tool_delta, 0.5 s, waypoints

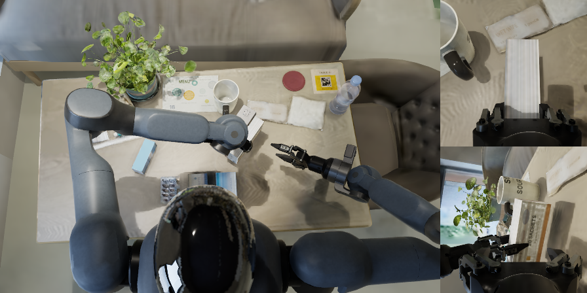R 185 1127 353, -85 30 43, 30 95 -6, 94. L 78 1178 391, 15 97 21, 82 0 -57, 51. Camera 1267, 1 95 31, 100 -1 0

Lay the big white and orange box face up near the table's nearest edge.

R500500500500500500501 L498510487494503495496
